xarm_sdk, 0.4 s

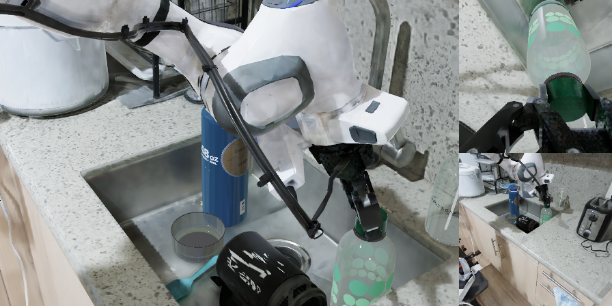R 746 -240 89, 31 -18 -93, 50 87 -1, 41. Camera 235 -638 597, 48 69 -54, 82 -57 0
arm.set_servo_cartesian([746.2, -239.5, 88.7, -179.6, 21.0, 150.1])
arm.set_gripper_position(399)

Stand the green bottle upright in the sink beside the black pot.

arm.set_servo_cartesian([748.4, -239.2, 88.7, -179.6, 21.2, 150.3])
arm.set_gripper_position(12)
